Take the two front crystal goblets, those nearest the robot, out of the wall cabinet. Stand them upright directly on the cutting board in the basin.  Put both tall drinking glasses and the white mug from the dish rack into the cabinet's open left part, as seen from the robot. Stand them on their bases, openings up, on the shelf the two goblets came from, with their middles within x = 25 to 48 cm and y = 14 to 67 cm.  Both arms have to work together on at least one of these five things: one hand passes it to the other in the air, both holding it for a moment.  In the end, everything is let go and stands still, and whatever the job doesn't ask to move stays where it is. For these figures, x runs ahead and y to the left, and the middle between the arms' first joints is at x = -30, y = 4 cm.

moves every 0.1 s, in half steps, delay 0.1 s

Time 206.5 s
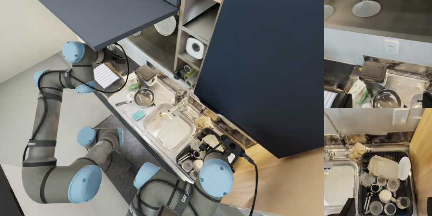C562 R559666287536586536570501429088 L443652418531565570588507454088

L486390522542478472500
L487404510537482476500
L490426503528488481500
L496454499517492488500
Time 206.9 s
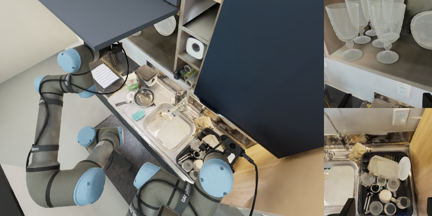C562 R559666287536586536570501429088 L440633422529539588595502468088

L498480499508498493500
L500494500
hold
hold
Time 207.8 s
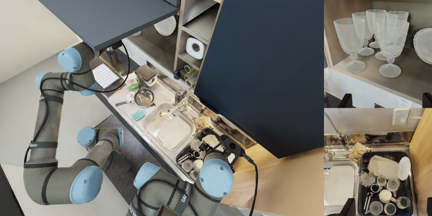C562 R559666287536586536570501429088 L442627429528536589596499471088

L577498645481500505500
L582508628485500506500
L566514587491502505500
L532508540
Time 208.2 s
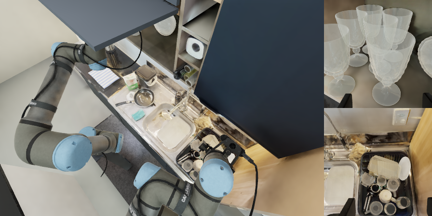C562 R559666287536586536570501429088 L454627451527545585596500470088

L508502509
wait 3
L504498508
L506498515
L507500521
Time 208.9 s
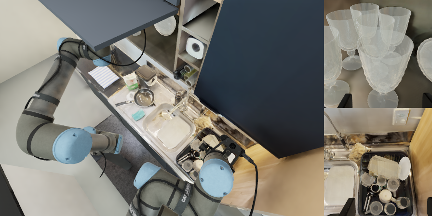C562 R559666287536586536570501429088 L457627454527546585595500470088

L507500521
L507500521
L508498522
L507500526
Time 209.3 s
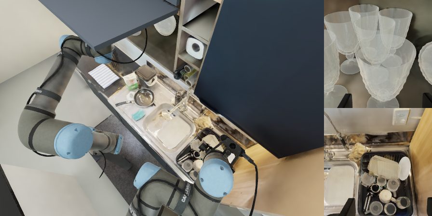C562 R559666287536586536570501429088 L458628458527546585595500470088

L509500530
L505500519
L506500518
L505498519
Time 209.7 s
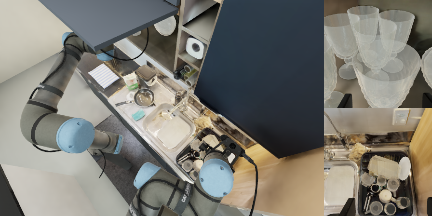C562 R559666287536586536570501429088 L459628462527546585595500470088

L507498521
L505500519
L506500518
L507500521
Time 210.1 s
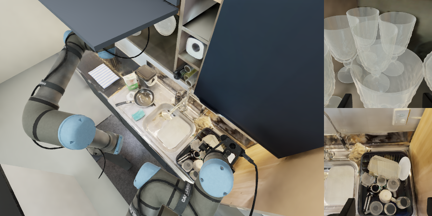C562 R559666287536586536570501429088 L460627466527546585595500470088

L505500514
L505500514
L504500511
L505500514
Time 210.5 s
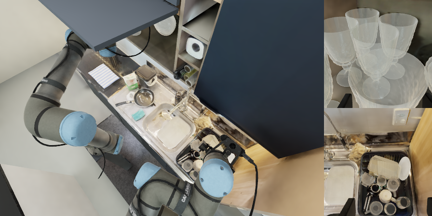C562 R559666287536586536570501429088 L461627468527546585595500470088

L503500510
L503498510
L503500505500498500460
L502500504500498500460
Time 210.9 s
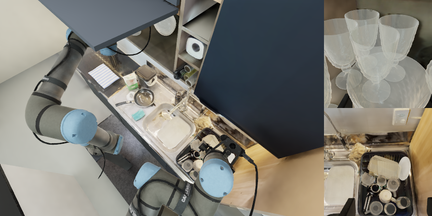C562 R559666287536586536570501429088 L462627470526546585595500470088

L502500501500500500460
L499498502500500500460
L500498500500500500460
L500498500500500500460
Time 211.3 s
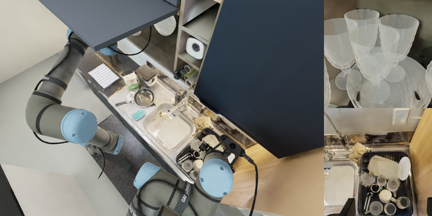C562 R559666287536586536570501429088 L462627470526546585596500470070

L500500500500500500460
L500500500
L498490499504500498490
L498482496507500498490
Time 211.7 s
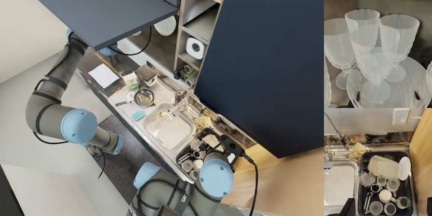C562 R559666287536586536570501429088 L462627470526546585596500471070

L498474493511500496490
L498476493511500496490
L499484494507500498490
L500494497
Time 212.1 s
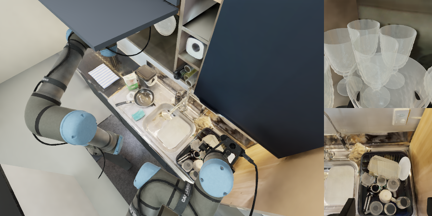C562 R559666287536586536570501429088 L462623469527540587596500470070

hold
hold
hold
L501496486504500501490
L504490447512496501490
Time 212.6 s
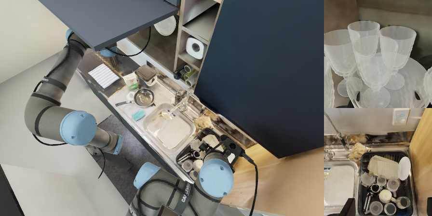C562 R559666287536586536570501429088 L462623469527540588596500470070

L503482393523492503490
L493478340533488503490
L475478305538484500490
L453488288541482494490
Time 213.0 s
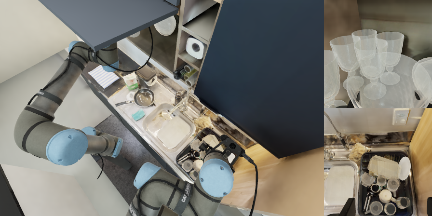C562 R559666287536586536570501429088 L461619448522526594597506476070

L431500293538482487490
L419514315534484486490
L422520353527486485490
L446520407516490490490
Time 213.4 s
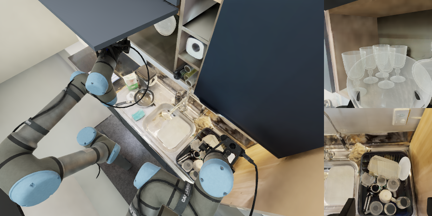C562 R559666287536586536570501429088 L449619412512502599599503488070

L474512459507496495490
L495504491
hold
hold
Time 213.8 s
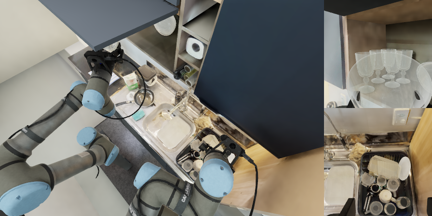C562 R559666287536586536570501429088 L444621404509496600600500491070

hold
L513516505496502499490
L549558513490508497490
L602618516480516497490
L650682506471522498490
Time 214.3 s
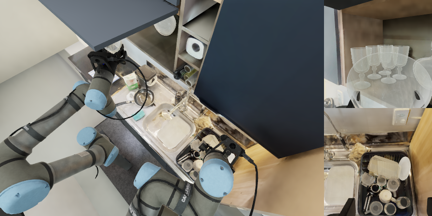C562 R559666287536586536570501429088 L449627405512500599599499488070

L680730478464526500490
L621662475474516500490
L619678446475518503490
L623712408472520506490
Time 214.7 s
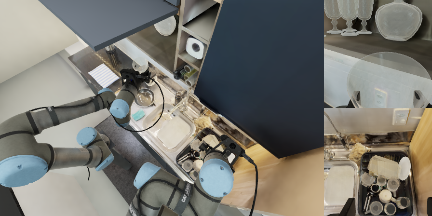C562 R559666287536586536570501429088 L475660402525518595597495476070

L608690414477518507490
L581682396480516510490
L560690374481516511490
L553672387483516512490
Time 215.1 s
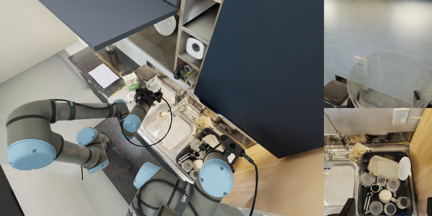C562 R559666287536586536570501429088 L494695385534533588594495466070

L524640394489512511490
L509628398491512511490
L504650378490514513490
L492590425494508508490
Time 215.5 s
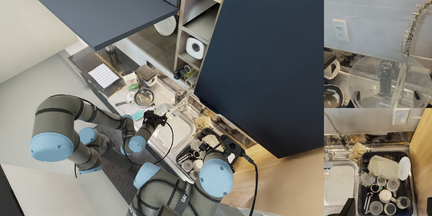C562 R559666287536586536570501429088 L499727361539544581590500456070

L493540467
L496510492
hold
hold
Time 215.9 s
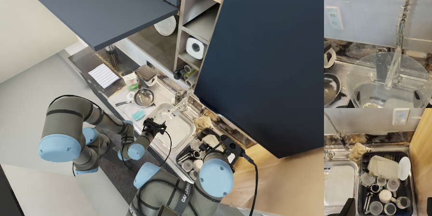C562 R559666287536586536570501429088 L499732357540546580589501455070

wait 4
L507504501
L525514504
L549530508500502500490
L573550514500504500490
L589574519500506500490
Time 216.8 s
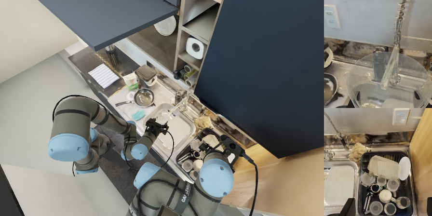C562 R559666287536586536570501429088 L504736358540546579589501454070

L601596523
L603618525500506500490
L600636525497506500490
L587652525497508500490
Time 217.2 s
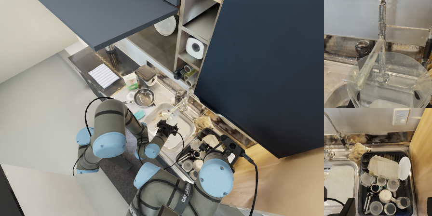C562 R559666287536586536570501429088 L522754362543546578587501451070

L576662524498506499490
L557666522500506500490
L541662519500506500490
L525648514500506500490
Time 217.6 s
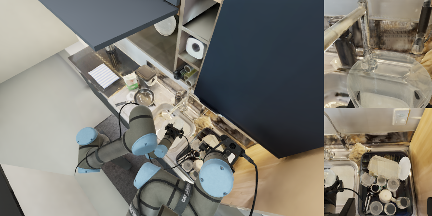C562 R559666287536586536570501429088 L535783366546546576585500448070

L513628510
L503598505500504500490
L499560504
L500526503
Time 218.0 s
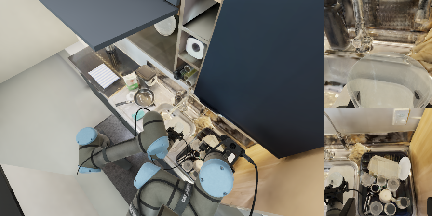C562 R559666287536586536570501429088 L537805367548546574584500445070

L502506501
hold
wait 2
L502508501
L502514501
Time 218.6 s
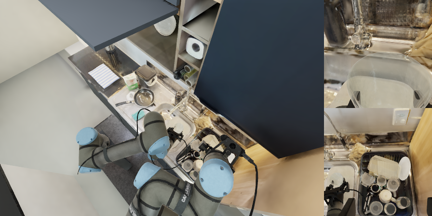C562 R559666287536586536570501429088 L537807367549546574584500445070

L500518500498500499490
L500518500
L500518500
L502518501
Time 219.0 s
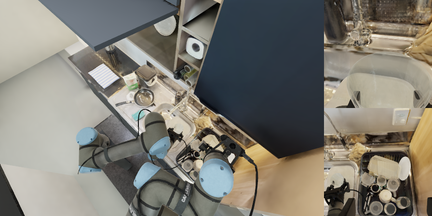C562 R559666287536586536570501429088 L537810367549547574584499445070

L500514500
L500510500
L500504500
hold
